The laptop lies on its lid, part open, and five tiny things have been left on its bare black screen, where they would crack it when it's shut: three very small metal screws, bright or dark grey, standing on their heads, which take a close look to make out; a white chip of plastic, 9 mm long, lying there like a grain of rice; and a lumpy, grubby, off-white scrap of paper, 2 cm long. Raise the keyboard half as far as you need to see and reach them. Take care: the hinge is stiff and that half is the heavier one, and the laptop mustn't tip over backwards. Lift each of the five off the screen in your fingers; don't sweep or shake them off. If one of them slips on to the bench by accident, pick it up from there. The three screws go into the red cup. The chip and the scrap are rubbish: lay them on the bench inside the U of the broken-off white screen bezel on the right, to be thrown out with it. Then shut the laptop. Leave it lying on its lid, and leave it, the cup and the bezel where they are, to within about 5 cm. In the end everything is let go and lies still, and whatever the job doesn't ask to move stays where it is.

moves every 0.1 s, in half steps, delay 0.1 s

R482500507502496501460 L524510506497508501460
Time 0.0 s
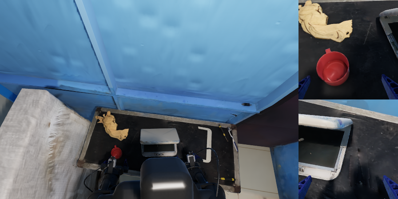C562 R560795304481558579597500523104e586732188 L451796297507557582599502490103e443734178

R463498515504490502460 L547520511496516500460
R450498520504486502460 L564526514496522500460
R448500521504486502460 L565528515495522502460
R450500520504486502460 L564528514495522502460
R450500520504486502460 L563526516496522500472e476532540
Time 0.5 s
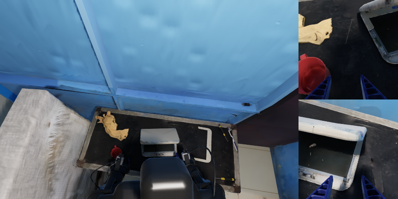C562 R550795308473555579595501532035e587737192 L463801300519560578597503475036e440740183

R448498521504484502474 L565528515495522502488
R450498520504486502491 L564528514495522502500
R451502518504486502500 L565526515496522500500
R446504519504486502500 L565528515495522502500
R449506517504486502500 L562528513495522502500
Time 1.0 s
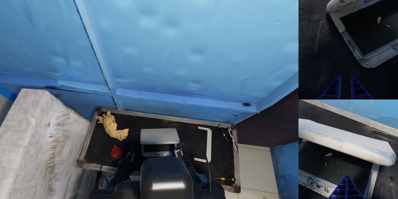C562 R538794314463552577590501543000e588743200 L480808303532564570590502456016e437748194

R449508517504486502500 L564526514496522500500e488530560
R448510515504486502500 L564528514495522502500
R453508515504488502500 L559526514495520502500
R470504509502492501500 L537516509496512500500
R475504507502494501500 L530512506497510501500
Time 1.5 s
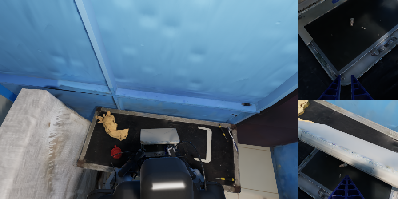C562 R526796317454549574585500553000e588749208 L494814307543567560581501441016e435755208

R473506506502492501500 L532514507497512501500
R473506506502492501500e507510525 L532512507497510501500
R480504507 L524512506497508501500
R485504505502496501500 L521510502498506499500e492504525
R488504503 L514508502500506500500e490502524
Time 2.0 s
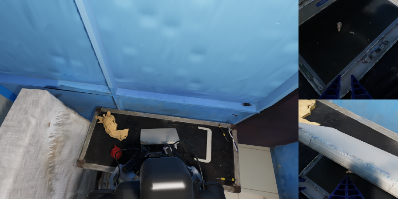C562 R521797319450548572582500557000e589751213 L501817308547568555576500435016e436757214

R490504502 L511506500
R490502502500496500500 L510506502497504501500
R490502502e507502514 L512506503
R492504503 L512504503500504500500
R491504501500496500500 L513506501
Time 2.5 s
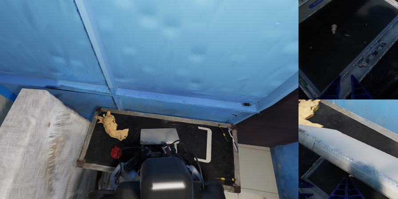C562 R518798320448547571581500559000e589752215 L504818309549569553574500432016e435758218

R494502499 L506504501
Le493500510
Le492500509
hold
hold
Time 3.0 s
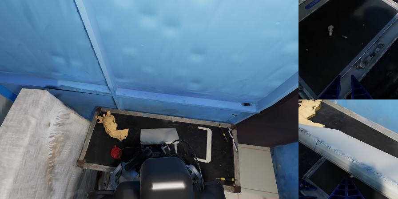C562 R517798320447547570580501560000e590752216 L505819309550569553573500432016e434758220

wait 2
R501498503 L498512499
R500496504 L496522498
R500496504 L492522492
R500494504 L491516490
R502492505 L492514488
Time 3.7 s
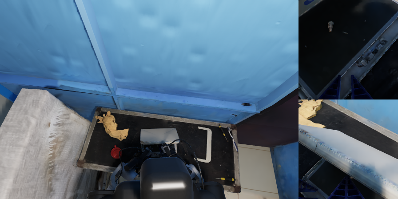C562 R517798320447547570580500560000e590752217 L504822309550569553573500432016e434758220

R502490505 L492516488
R501484513 L495510491
R500478520 L497508492
R500460537 L497508492
R501442555 L497508492
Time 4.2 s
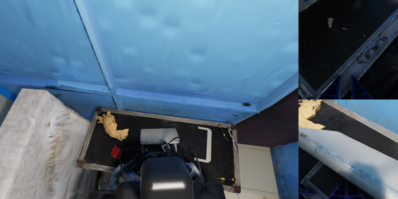C562 R517796322447549569580502560000e590753220 L503823308550568554573500432016e433757219

R500436567506502501500 L497508492
R499440569506502501500 L497508492
R498446571506502502500 L497508492
R497452573 L497508492
R498460571 L497508492
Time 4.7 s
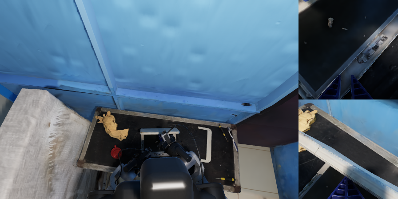C562 R516785336447549569580501560000e589757234 L503823308550568554573500432016e433757219

R499468563 L497508492
R500474552 L497508492
R499482532 L497508492
R502486527 L497508492
R502490527 L497508492
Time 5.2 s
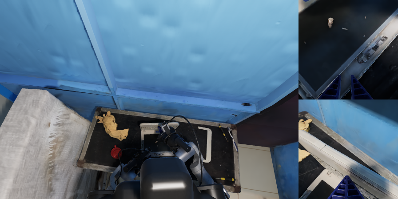C562 R516781347447548570580501560000e588757246 L503823308550568554573500432016e433757219

R501490529 L497508492
R501490524 L497508492
R502490520 L497508492
R501492518 L497508492
R501492518 L497508492
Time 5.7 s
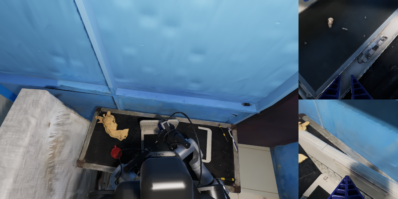C562 R516780351447548570580501560000e588757250 L503823308550568554573500432016e433757219

R502492516 L497508492
R502492516 L497508492
R503492514 L497508492
R502492510 L497508492
R501492507 L497508492
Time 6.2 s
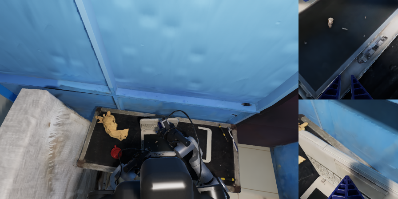C562 R516780354447548570580501560000e587757252 L503823308550568554573500432016e433757219

R501492507 L497508492
R501492507 L497508492
R502492505 L497508492
R502494505 L497508492
R501496503 L497508492
L497508492
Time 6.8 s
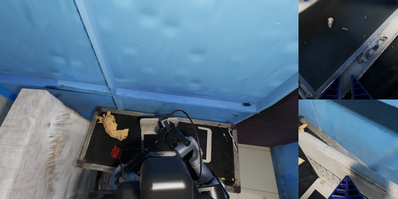C562 R516779355447547570580501560000e588757252 L503823308550568554573500432016e433758219

L497508492
L497508492
R518502479497500497500 L497498497494498504500
R535504458492500494500 L496488500491496505500
R548518444488500493500 L497482512494492504500
R548522442488498493500 L499476523497490503500
R549526441487498490500 L502474525495490502500
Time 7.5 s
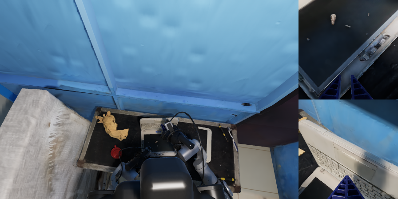C562 R523779347449552568580500560000e593755247 L502822308545573551575499434016e435758220

R548530444489500491500 L500480530497490503500
R546536448488500493500 L500486535497492503500e508508538
R548542449486498492500 L500492535494492504500e502506546
R529526467492498494500 L500494522
R527528466492500494500 L504496521499494502500
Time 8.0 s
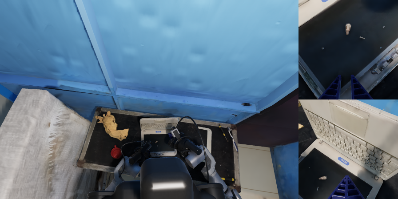C562 R534786336452561563580500560000e602751238 L502819315539577551580499440016e439760227

R538536457490500493500 L502500527497492503500
R548544449488500493500 L502496536495492502500e502502551
R529528467491500496500 L498496525497494501500e486498542
R527528466491498496500 L499498523498496504500
R538534457490498493500 L500500526496494505500
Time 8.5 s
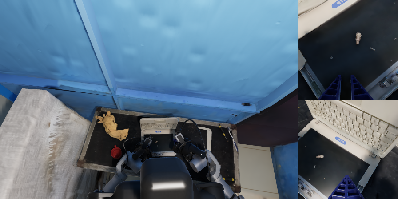C562 R543793328455567559580500560000e607747231 L501819320534580550584499445016e440761235

R545540452489500491500 L501496533497492503500
R527528466492500494500 L501496524497494501500e492494538
R523524471493498497500 L500498520497494501500e485492539
R523522471493498497500 L499498517
R525524472491500496500 L502498516497498501500
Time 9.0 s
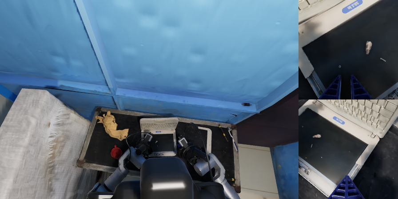C562 R551799320458572555579500561000e611742226 L501819326529582549587500450016e440760243

R518520477493500497500 L501498513497496501500
R517518481 L503496514e493494527
R512516481 L502496510500498500500e486492527
R510514482494500498500 L499498508
R509512484494500498500 L501498507499498502500
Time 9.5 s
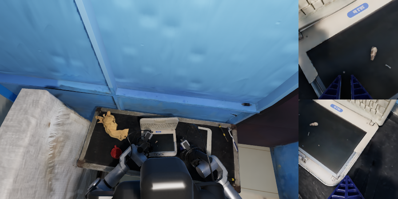C562 R555802316459575553579500561000e613739224 L501819328527583549588500452016e439759248

R508512486 L499498506
R508512486 L506496507e493494521
R509512484494500498500 L504496506e489492521
R507510488 L501496507500500500500
R504506491 L503498503
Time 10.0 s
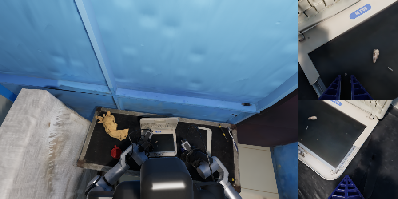C562 R556803315461576552579500561000e613738223 L501819330526584548588500453016e438758251

R501504492
R499506493 L504496502
R499506493 L504496502
R499506491 L504496502
R501504494 L504498502
R500504496 L501498503
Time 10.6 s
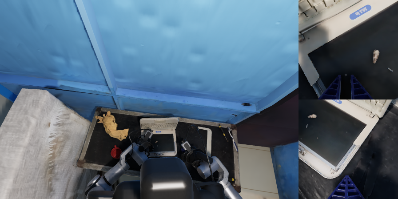C562 R557804314461576551579500561000e614738223 L501819330526584548588500453016e438758251

hold
hold
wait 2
L500506500
L499510502
L497514501
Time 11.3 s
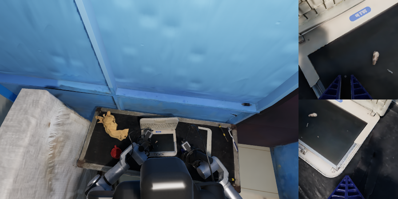C562 R557804314461577551579500561000e614738223 L501820330526583549588500453016e438758251

L500514500
L501512498e493494510
L500510496e489494511
L495510496
L497508497
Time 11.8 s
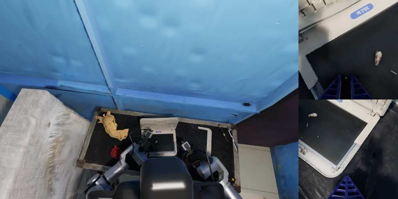C562 R557804314461577551579500561000e614738223 L501822330526583549588500453016e437757252

L497506497
L497504497
L497504497
L497504497
L497504497
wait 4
L500500500500500500495
L500500500500500500495
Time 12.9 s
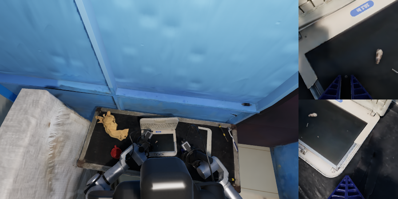C562 R557804314461577551579500561000e614738223 L501823330526584548588500453015e437757252

L500500500500500500494
L500500500500500500495
L500500500500500500495
L500500500500500500495
hold
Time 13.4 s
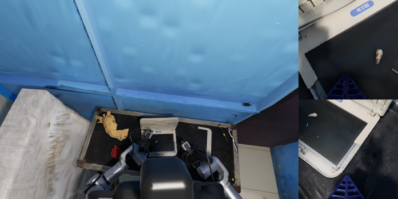C562 R557804314461577551579500561000e614738223 L501823330526584548588500453003e437757252

hold
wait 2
L496492500500500500506
L489484500
L483470499
L479464498
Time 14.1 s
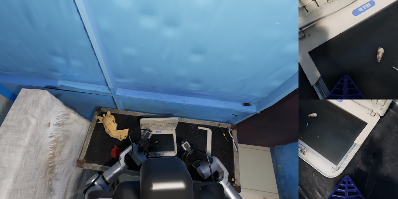C562 R557804314461577551579500561000e614738223 L499821330526584548588500453002e436757252

L489476500
L499490502
hold
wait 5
R490504502499490497526 L489496495
R480506507500482496526 L478494491497498501500
